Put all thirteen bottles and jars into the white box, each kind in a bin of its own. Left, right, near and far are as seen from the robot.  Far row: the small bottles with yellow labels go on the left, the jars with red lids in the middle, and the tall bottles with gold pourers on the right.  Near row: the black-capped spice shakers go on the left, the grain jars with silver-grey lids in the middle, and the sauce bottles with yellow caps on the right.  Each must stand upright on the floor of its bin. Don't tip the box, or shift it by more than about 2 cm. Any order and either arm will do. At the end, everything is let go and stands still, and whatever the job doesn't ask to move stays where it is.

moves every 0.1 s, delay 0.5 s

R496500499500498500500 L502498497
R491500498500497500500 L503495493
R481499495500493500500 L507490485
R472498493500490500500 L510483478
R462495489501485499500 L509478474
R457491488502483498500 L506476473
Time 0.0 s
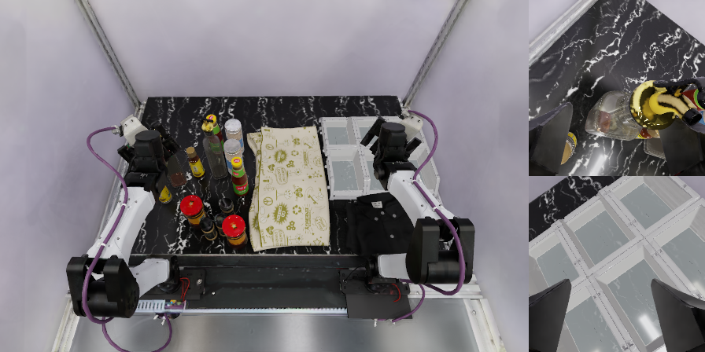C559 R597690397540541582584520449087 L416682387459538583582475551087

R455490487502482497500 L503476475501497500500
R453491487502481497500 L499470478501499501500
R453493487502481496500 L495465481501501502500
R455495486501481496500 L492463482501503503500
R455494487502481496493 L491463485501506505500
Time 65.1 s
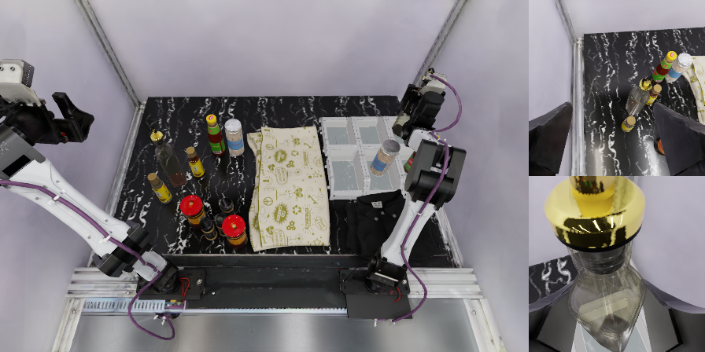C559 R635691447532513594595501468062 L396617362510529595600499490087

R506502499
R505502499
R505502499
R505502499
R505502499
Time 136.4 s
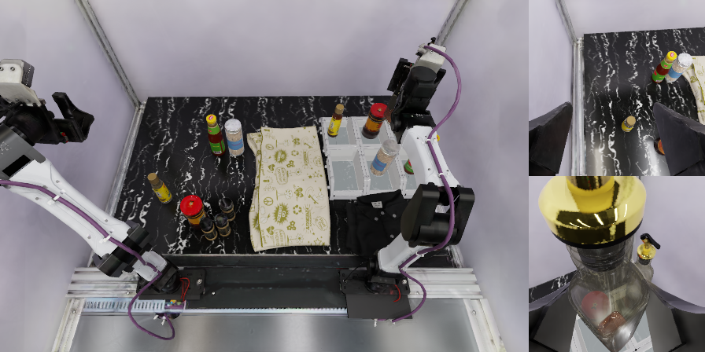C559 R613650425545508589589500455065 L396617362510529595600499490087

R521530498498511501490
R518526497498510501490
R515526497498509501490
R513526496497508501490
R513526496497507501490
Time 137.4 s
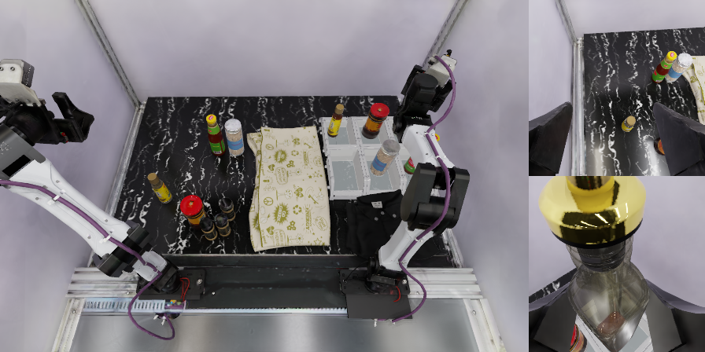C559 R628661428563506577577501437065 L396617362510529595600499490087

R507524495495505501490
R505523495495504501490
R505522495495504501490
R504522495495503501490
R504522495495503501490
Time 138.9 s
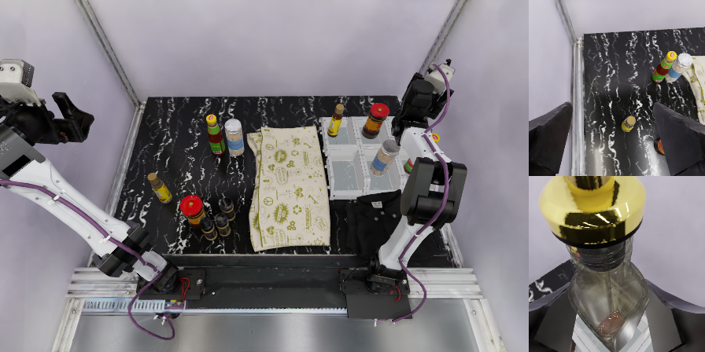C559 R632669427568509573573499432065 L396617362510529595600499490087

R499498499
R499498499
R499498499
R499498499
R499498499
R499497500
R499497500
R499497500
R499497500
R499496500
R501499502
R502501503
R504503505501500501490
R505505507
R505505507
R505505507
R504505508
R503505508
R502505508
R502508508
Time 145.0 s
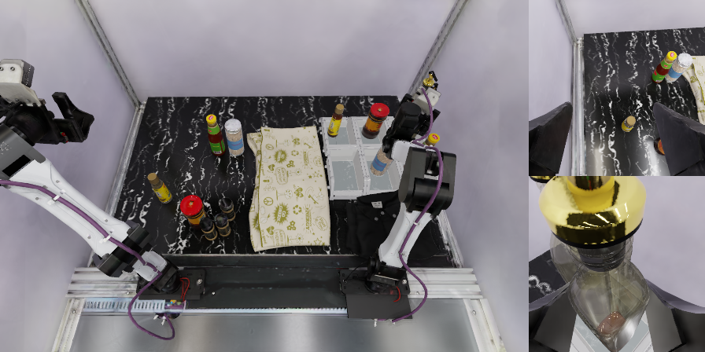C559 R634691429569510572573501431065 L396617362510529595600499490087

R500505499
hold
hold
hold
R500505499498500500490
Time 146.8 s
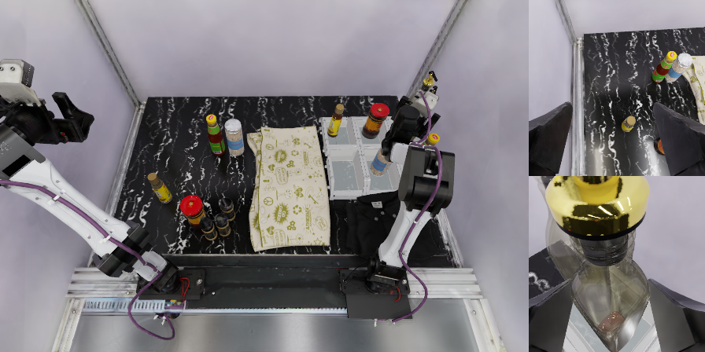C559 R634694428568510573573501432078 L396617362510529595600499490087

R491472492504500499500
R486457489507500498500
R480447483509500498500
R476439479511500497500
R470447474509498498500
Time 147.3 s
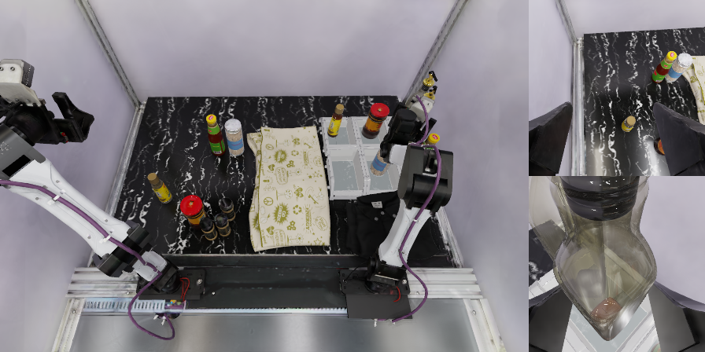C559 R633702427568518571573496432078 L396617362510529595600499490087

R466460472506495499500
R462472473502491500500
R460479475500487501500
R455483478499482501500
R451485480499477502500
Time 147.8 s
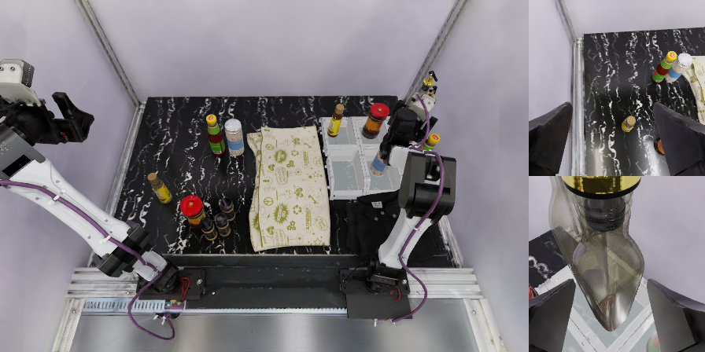C559 R627690422566512574574499433078 L396617362510529595600499490087

R457488486499480502500
R455490488498477501500
R452493488498475501500
R459497489497479501500
R456494488498477500500
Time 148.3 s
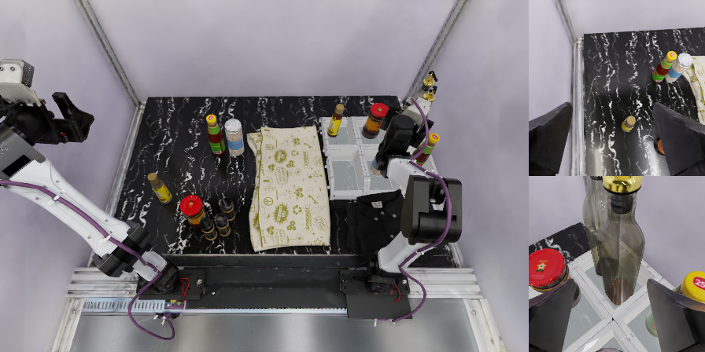C559 R615684412555512582583500444078 L396617362510529595600499490087

R453492488498475500500
R461495489498479499500
R457496487497477499500
R454496486497475499500
R448500483496471498500
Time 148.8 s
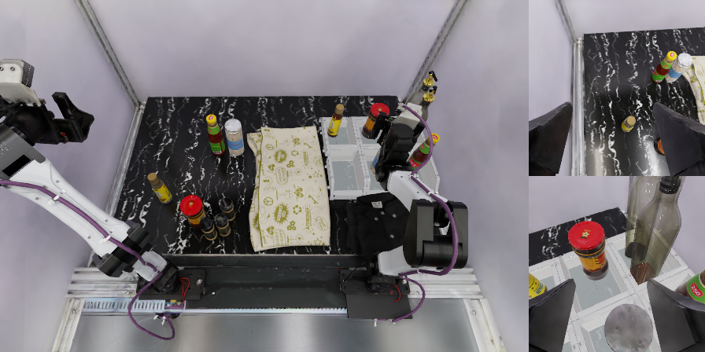C559 R602683407534515593594502465078 L396617362510529595600499490087

R444501481496468498500
R443502480497467498495
R442504479497467498495
R441505478497466497494
R442504478497466497500
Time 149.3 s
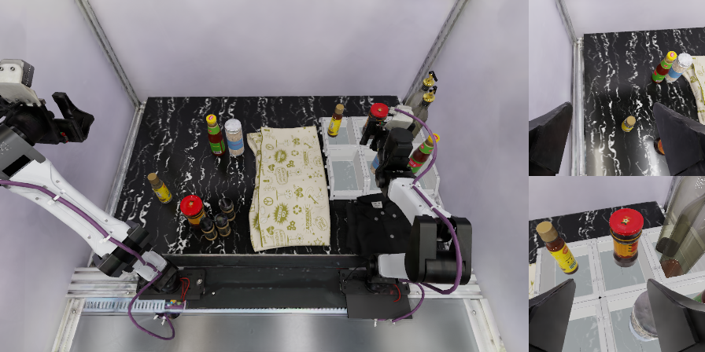C559 R588683403509519598599503490078 L396617362510529595600499490087

R443503477497466496500
R444504476498466496500
R444503476498466496500
R444501476499466497500
R445501477499467497495
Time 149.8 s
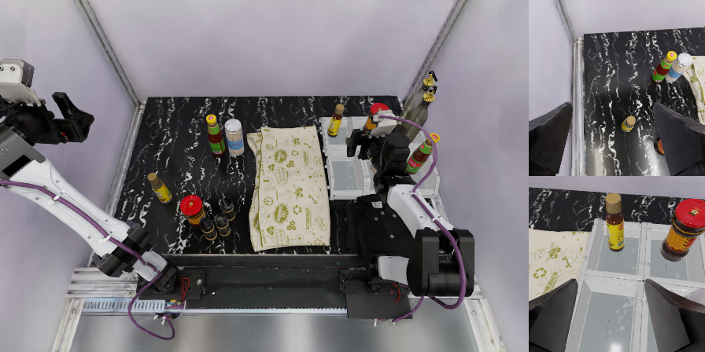C559 R571686398475524594597503525072 L396617362510529595600499490087

R445500478499467496495
R446497480501467496495
R446494480502467496500
R447495480502467497500
R448496479502467497500
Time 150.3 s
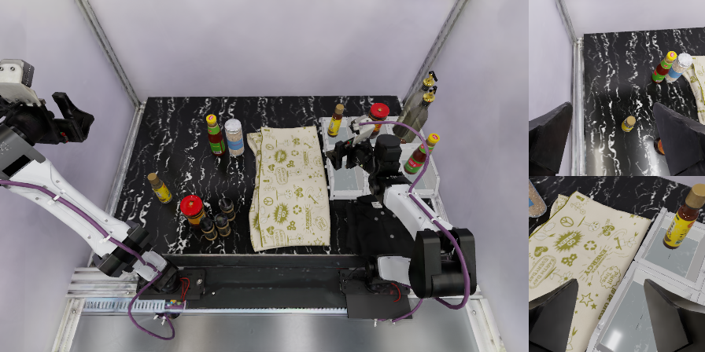C559 R553691390444530577582504558070 L396617362510529595600499490087

R449496478502467497500
R449496477502467497500
R449497476502466497500
R450497475502466498500
R451499474502466498500
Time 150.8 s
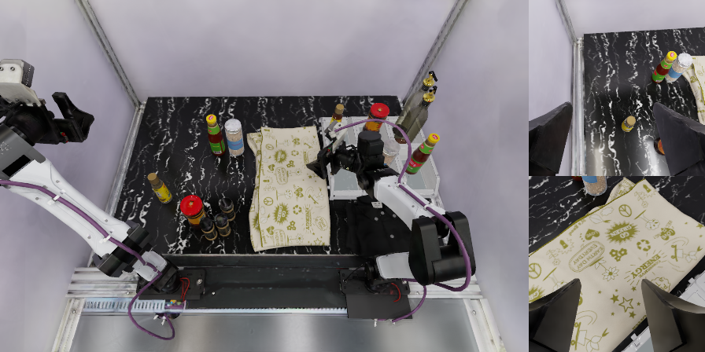C559 R535694383422535551556504583066 L396617362510529595600499490087

R452499473502467498500
R452499472502467498500
R452499471502467499500
R466497476501475500500
R468498475501475500500
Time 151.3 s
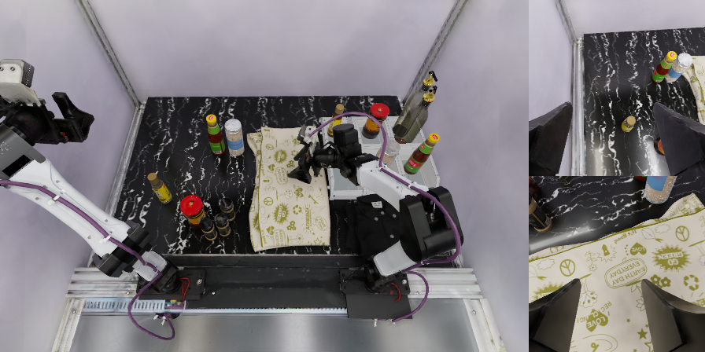C559 R517698377410540520523503597066 L396617362510529595600499490087

R467498474500474500500
R471494478501478501500
R469496475500477501500
R473497472499479501500
R472494476499479502500
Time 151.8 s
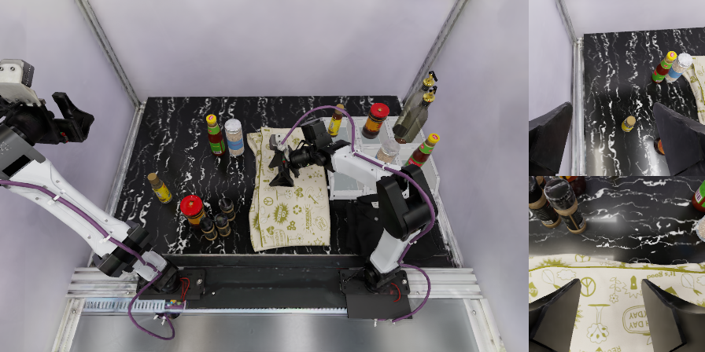C559 R502701370411544492491502600066 L396617362510529595600499490087

R476494478498482502500
R482494478497485502500
R486493480497487502500
R486490481497488503500
R487489483498490503500
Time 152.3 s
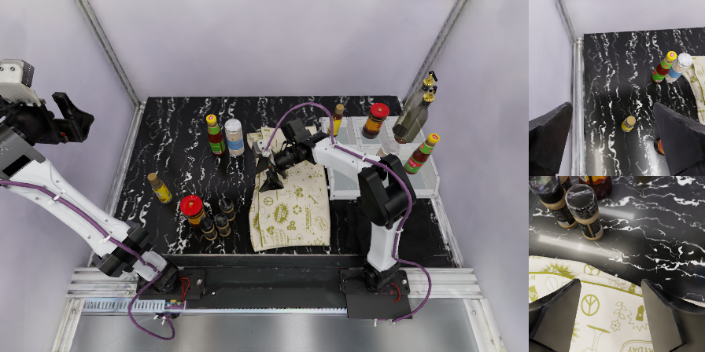C559 R491704367416546473469500595066 L396617362510529595600499490087

R488489483497490503500
R488489483497491503500
R487489484497491504500
R489490484497492503500
R490490484496492503500
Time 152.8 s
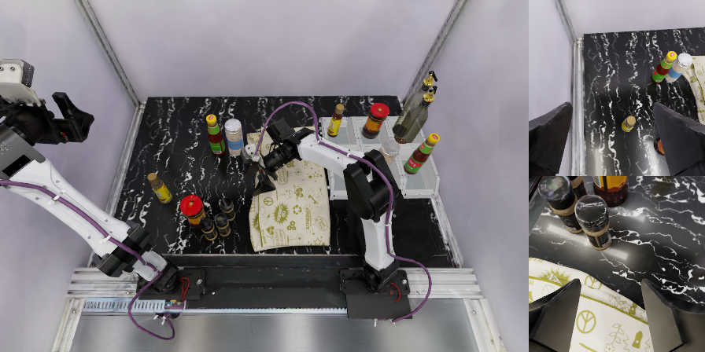C559 R486706364420548463458500591066 L396617362510529595600499490087

R491488486497493503500
R493487487497494504500
R495487487497495504500
R495487487496496504500
R495487488496496504500
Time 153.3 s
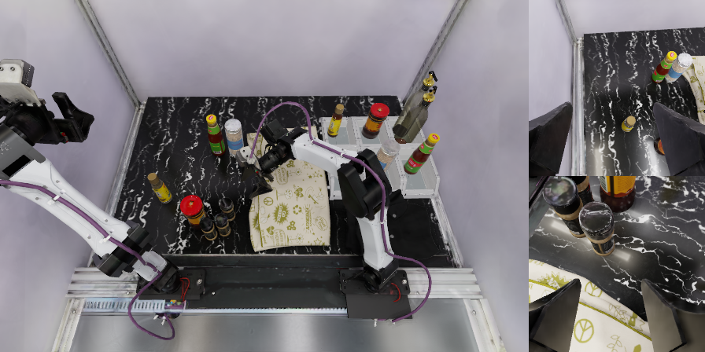C559 R483707363422548459454500589066 L396617362510529595600499490087

R495487488496496503500
R496488489497496503500
R496490492498497502500
R498494496
R500498499
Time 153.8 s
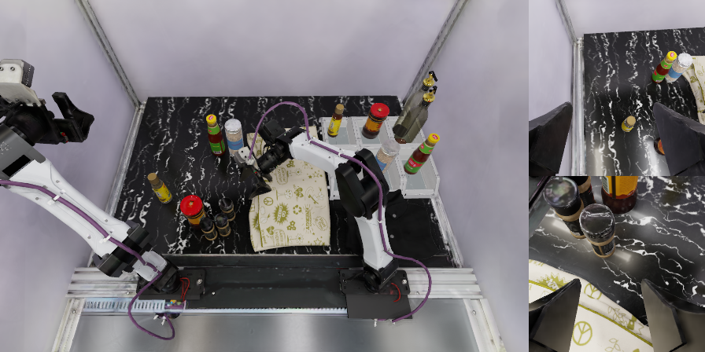C559 R482707362423547458452500588066 L396617362510529595600499490087

hold
R501501502
R501501502
R500501502
R500501502
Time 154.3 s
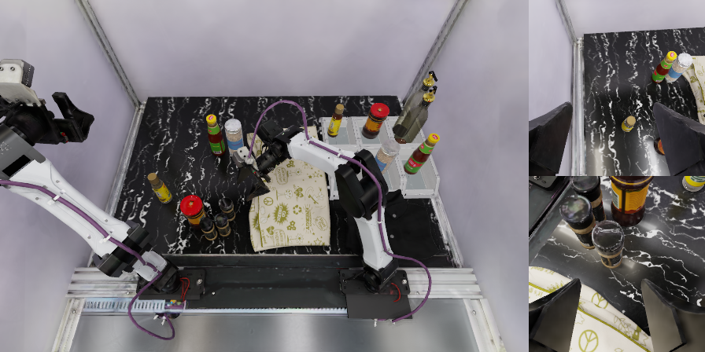C559 R481703359423544453449502586066 L396617362510529595600499490087

R500501502
R500501502
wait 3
R493502502503500502500
R486503503505501504500
R477510496505501504500
R470519486502501502500
R468525478
R467526478
R473523487500503498500
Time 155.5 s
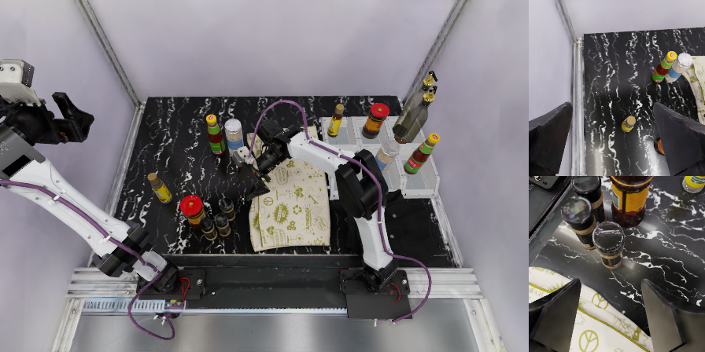C559 R480703360422543454449499586066 L396617362510529595600499490087

R480522493500504498500
R493519497498504495500
R503516496497504493500
R507513497497504493493
R507512498497503494493
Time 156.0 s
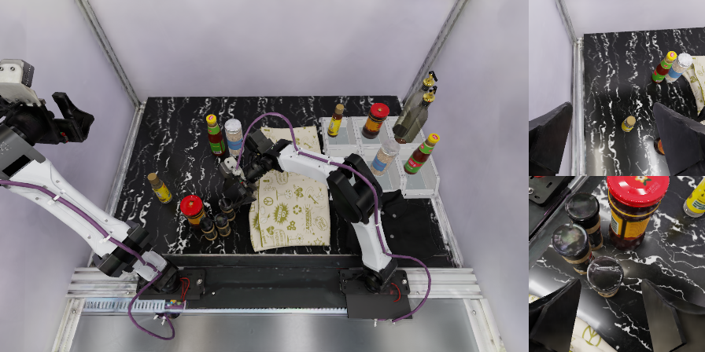C559 R468707352422541452446495584066 L396617362510529595600499490087

R507512498498503494495
R507512498498503495500
R506512498498503495500
R506512498498503495500
R505509499499502496460
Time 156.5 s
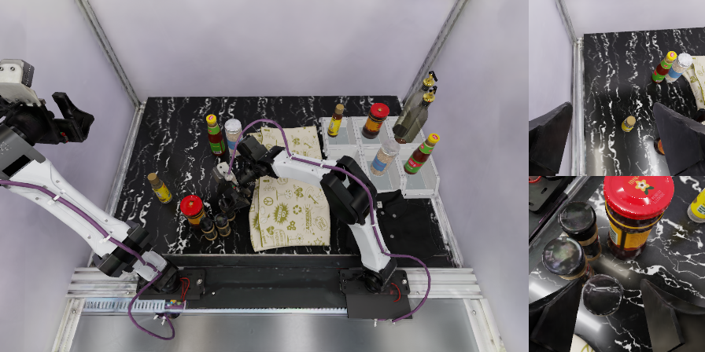C559 R465709351422541453447497585060 L396617362510529595600499490087

R503505500500502498460
R501501500501501499460
R501501500501501499461
R501501500501500499461
R501501500501500499461
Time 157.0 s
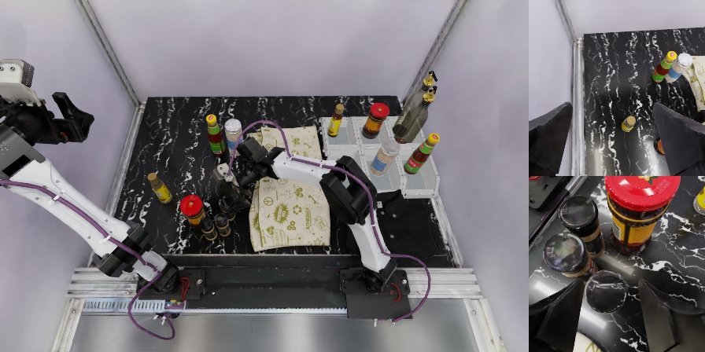C559 R466712350423543453448500586055 L396617362510529595600499490087

R501496501501500500490
R501492501501500502490
R504475502
R506458503
R511449506501504502490
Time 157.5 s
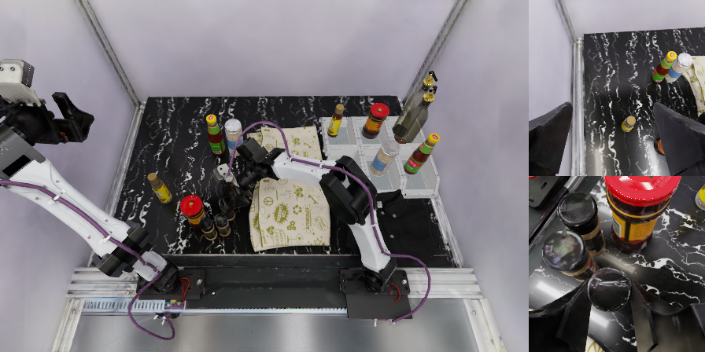C559 R467712350423543454449501586040 L396617362510529595600499490087

R512441510502507504490
R515432518504512507490
R518431522504516508490
R523440523502518507490
R524449524502519506490
R527457526502520506490
R531460528503521506490
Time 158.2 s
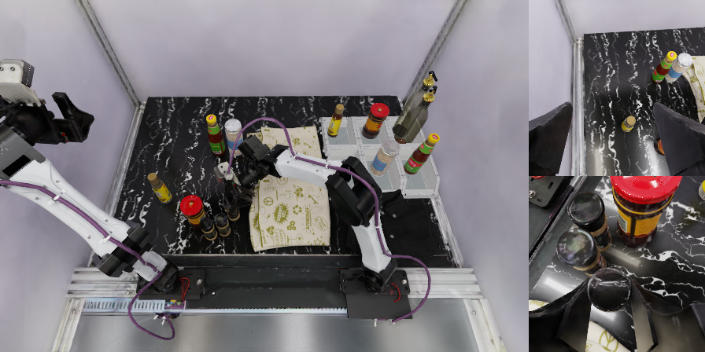C559 R470705351422547458454504589040 L396617362510529595600499490087

R527463525504518507490
R529463527505519508490
R530464527506519508490
R528468525505518508490
R530468527506518508490
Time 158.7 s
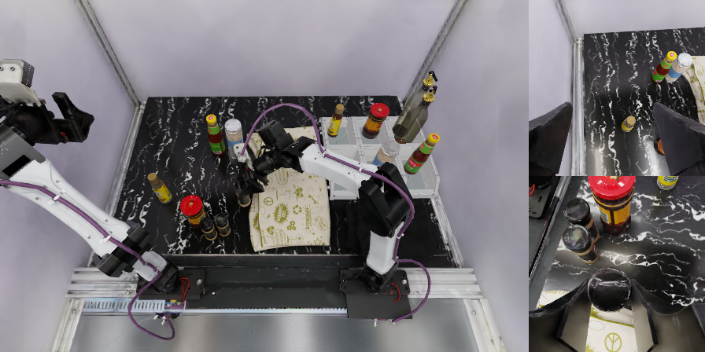C559 R482694357415548478477504597040 L396617362510529595600499490087

R531468529507519508490
R529470527507517507490
R532469528507518507490
R533468528508519507490
R531470526508517507490
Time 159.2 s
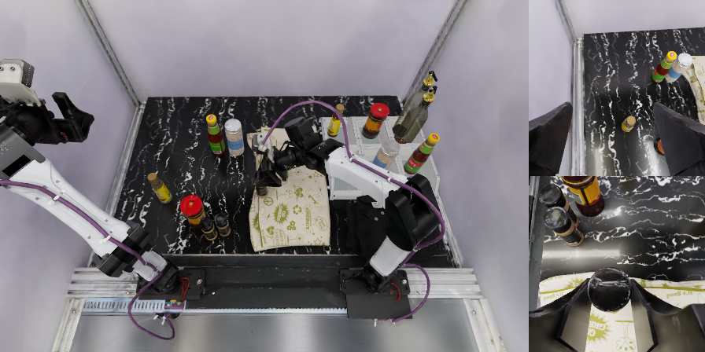C559 R496689364412548499502505600040 L396617362510529595600499490087

R534471527508518506490
R535470529508519506490
R532472527508518506490
R535472528508519505490
R536472528509519505490
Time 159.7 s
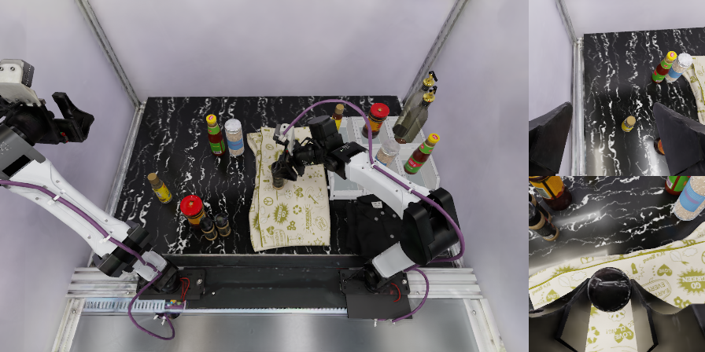C559 R510687371415549521526504597040 L396617362510529595600499490087

R533472527509517505490
R536473528509518505490
R537472529509519505490
R535473527510518504490
R537473528510519504490
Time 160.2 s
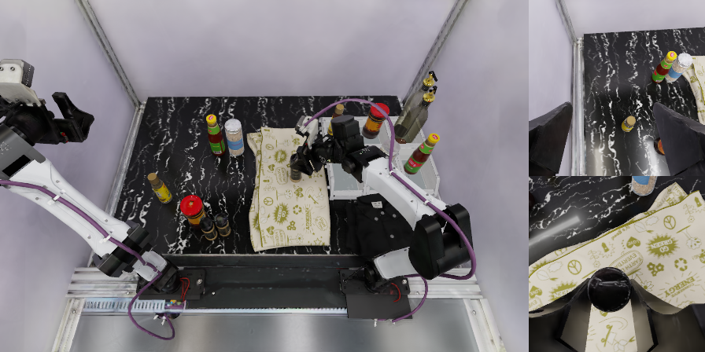C559 R524686378423549540548503588040 L396617362510529595600499490087

R539473528510519504490
R536474528510517504490
R539478528510518503490
R538482527509518502490
R537484526509518502490
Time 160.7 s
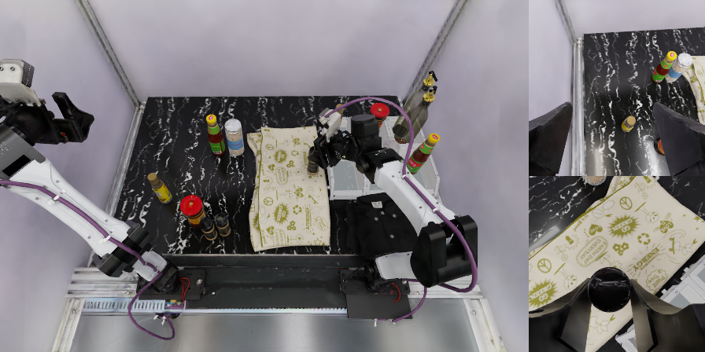C559 R538685384434549556566503575040 L396617362510529595600499490087

R527480522510513502490
R523480521510511502490
R520480520510509502490
R520481521510509502490
R518481520510508502490
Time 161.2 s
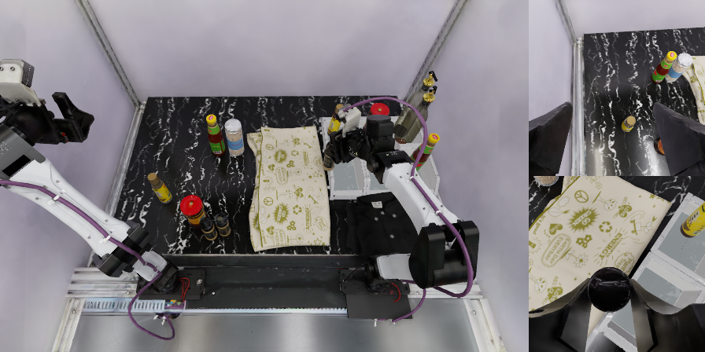C559 R554687390451551570583503556040 L396617362510529595600499490087

R515481519510507501490
R513481519510505501490
R512481519510505501490
R512482519510505501490
R510482518509504501490
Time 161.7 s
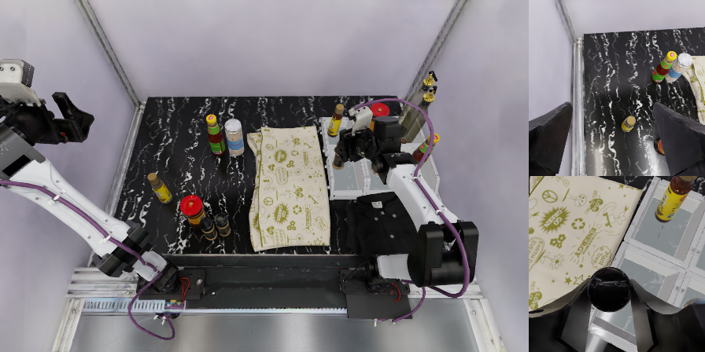C559 R561689393460551576589503545040 L396617362510529595600499490087

R509483517509503502490
R510483518509504502490
R509482517509503502490
R506482517509502501490
R504481516509501501490
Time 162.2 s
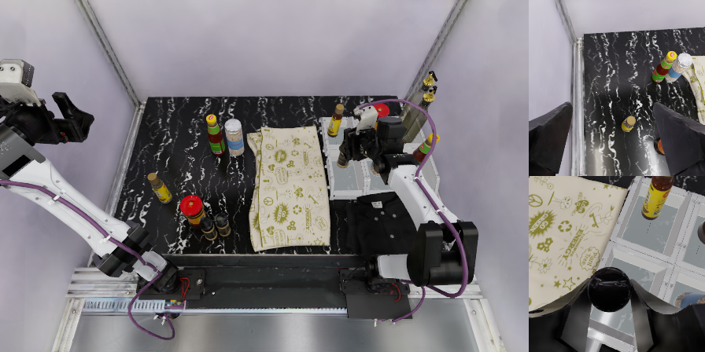C559 R565689394465551579592502540040 L396617362510529595600499490087

R503481516509500501490
R503481515509500501490
R502481515509500501490
R502481514509500501490
R500482512508499501490
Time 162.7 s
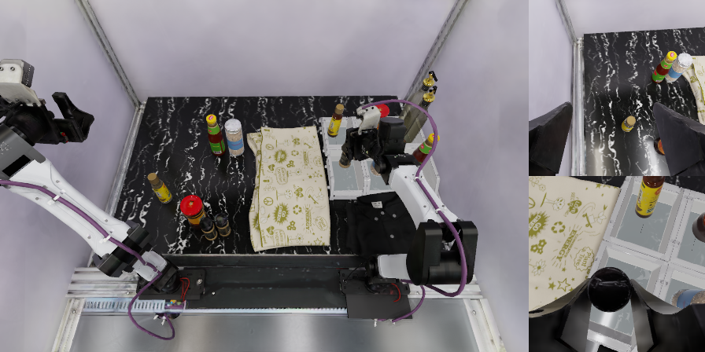C559 R567690394467551579593502537040 L396617362510529595600499490087

R499484509506499501490
R498488506504499501490
R497490503503499501490
R498492502
R498494501
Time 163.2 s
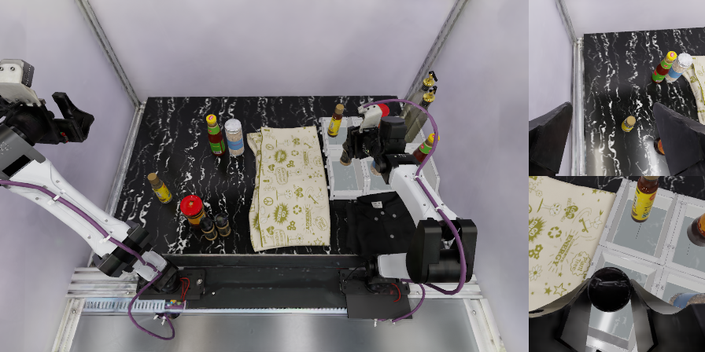C559 R568688397468548582593501536040 L396617362510529595600499490087

R499496500
R499498499
hold
hold
hold
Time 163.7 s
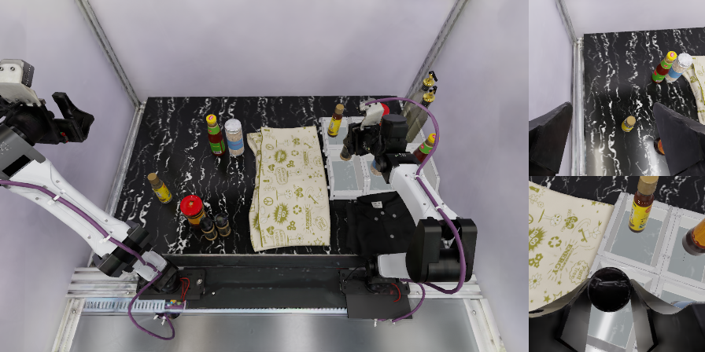C559 R568686398467545583593500536040 L396617362510529595600499490087

R499505501501500500490
R499510504503500500490
R499521505503500500490
R499534504
R499549504
R499555507
R499548511500500500490
R499541513
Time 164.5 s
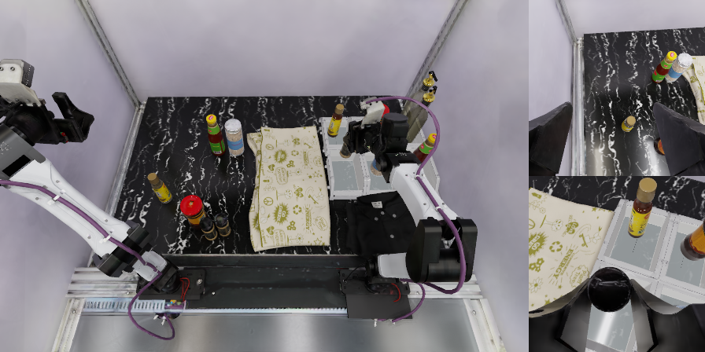C559 R568684400467540586593499536040 L396617362510529595600499490087

R499533509
R499528505
R499530499500500500490
R499533497
R500529493496500499490
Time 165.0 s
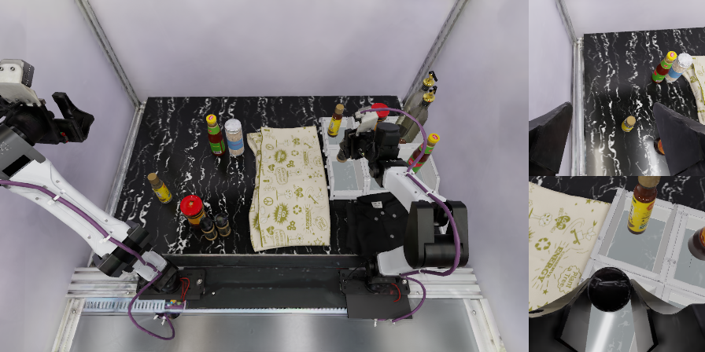C559 R568699404467542585593500536040 L396617362510529595600499490087

R500524488493500499490
R500516488494500499517
R500514489494500499517
R500513489495500499516
R500513490495500499500
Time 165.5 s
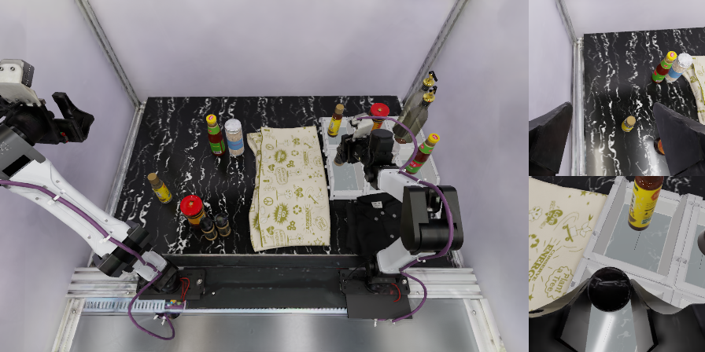C559 R567708405466542585593501536040 L396617362510529595600499490087

R500513490495500499500
R500513490495500499500
R500513490495500499500
R502502487496500499500
R503491484498500499500
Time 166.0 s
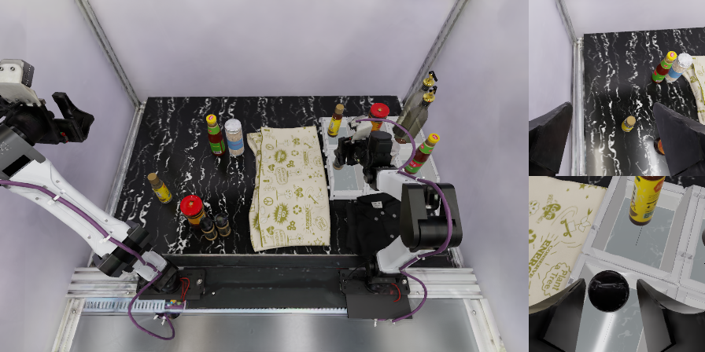C559 R567709405466542584593501536056 L396617362510529595600499490087

R504478477500499499500
R504470473
R498477465499496499500
R492487459496494499500
R481501457493491498500
R472509458491488498500
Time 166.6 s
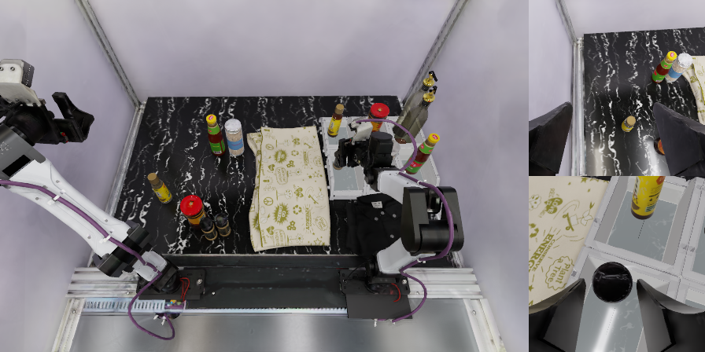C559 R567706402466543584593501536056 L396617362510529595600499490087

R464514461491486498500
R460516463491485497500
R461516465492486497500
R461515468493486497500
R462514470494487497500
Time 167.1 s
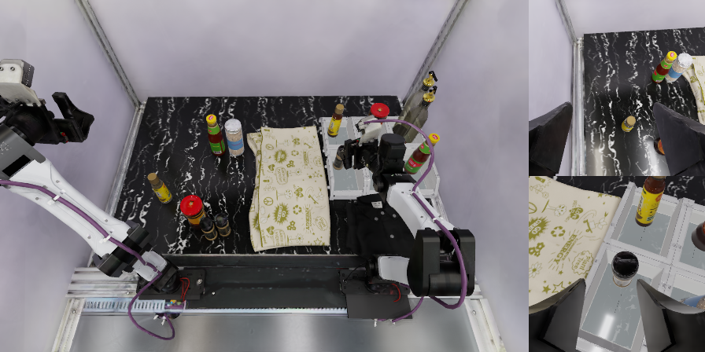C559 R565693390462539584591499541056 L396617362510529595600499490087

R463515471494488496500
R464515472494489496505
R465515473494489495505
R466514475495490496500
R466513476495491496500
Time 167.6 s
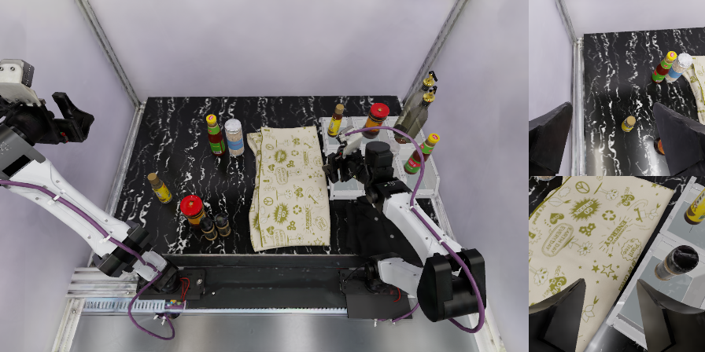C559 R548693377446543572581500559056 L396617362510529595600499490087

R465511477496491496500
R465511478496491496500
R464510479496491496500
R464508481496491496500
R462504482497491497500
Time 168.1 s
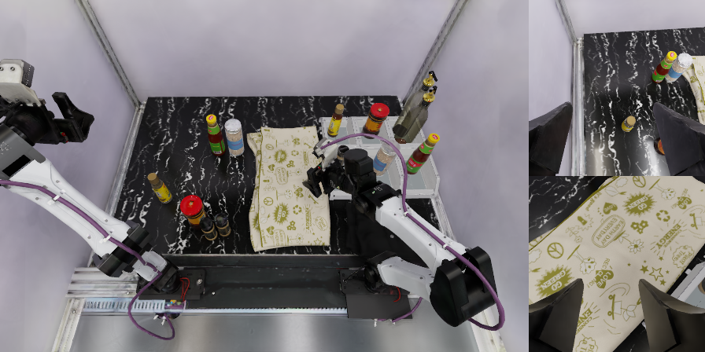C559 R531695366435547559567500574060 L396617362510529595600499490087

R460500484498491497500
R459499484499491498500
R459499484499491498500
R458499484500492498500
R457498485500491499500
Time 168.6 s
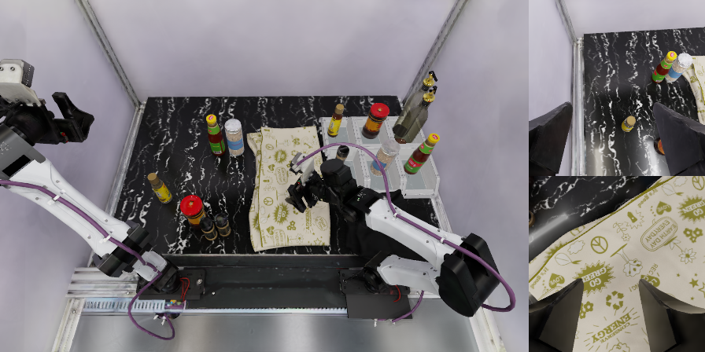C559 R517699355428553544553501585060 L396617362510529595600499490087

R456497485501491499500
R457498487501492500500
R459497489501493500500
R465496493501495501500
R469495497502496502500
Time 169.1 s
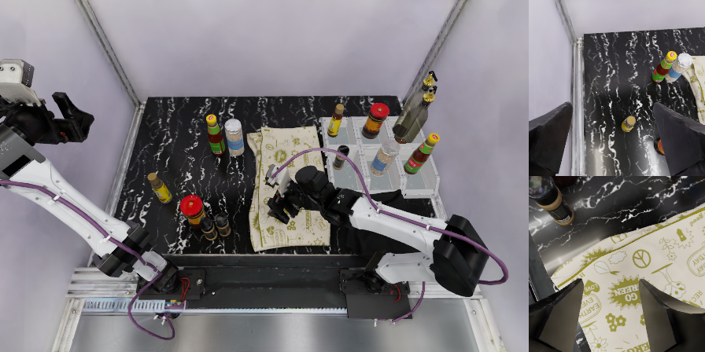C559 R504701346424556532539501592060 L396617362510529595600499490087

R473496499502497502500
R475496499502498502500
R478496500502498502500
R480495501502499502500
R481495503502499502500
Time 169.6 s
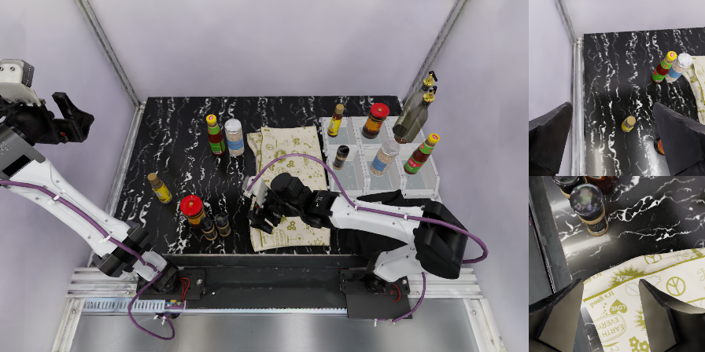C559 R490702338422559520526502597060 L396617362510529595600499490087

R481496503502499502500
R482496502502499502500
R483497502502499502500
R483496502502499503500
R485495503502500503500
